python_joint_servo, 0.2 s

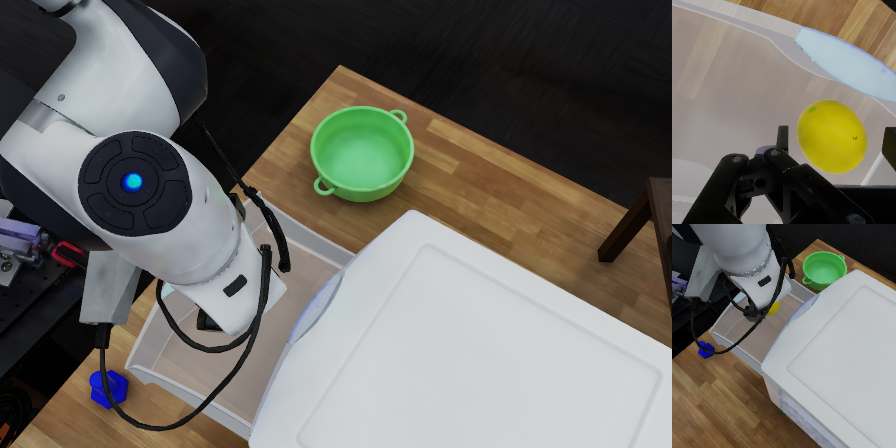R joints 15 2 6 -144 24 141 -31, 411 206 184, -11 22 -97, -54 81 24, 72. Camera 686 27 873, -29 38 -88, 80 60 0
arm.servo_j([0.270, 0.028, 0.106, -2.505, 0.414, 2.456, -0.547])
arm.gripper.move(0.072)

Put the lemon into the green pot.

arm.servo_j([0.277, 0.078, 0.111, -2.490, 0.402, 2.485, -0.523])
